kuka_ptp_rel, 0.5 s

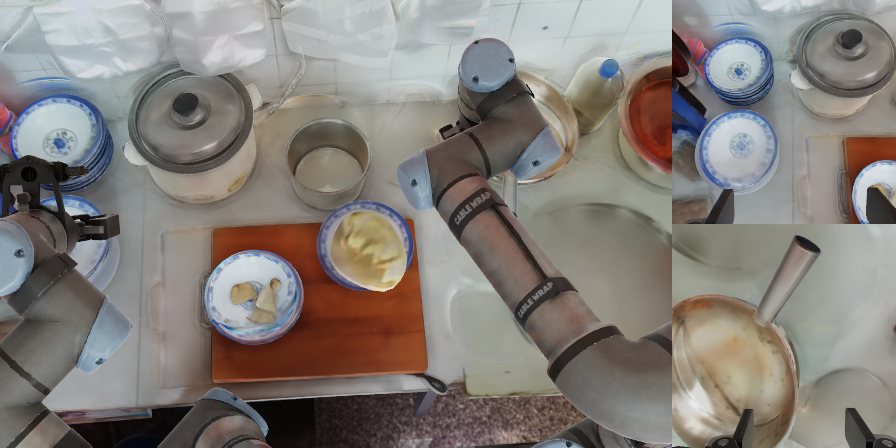R joints -66 -96 -100 -69 79 180, 574 -260 241, 16 -14 -98, -36 91 -19, 65. L joints -44 -53 -109 -86 71 42, 371 369 438, 49 2 -87, 0 -100 -2, 88. Camera -90 31 1519, 37 -2 -93, -7 -100 0

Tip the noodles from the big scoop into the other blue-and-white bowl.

R: PTP_REL {A1 0.13, A2 0.31, A3 0.66, A4 -1.38, A5 0.05, A6 0.46}
R: GRIP(87.6)
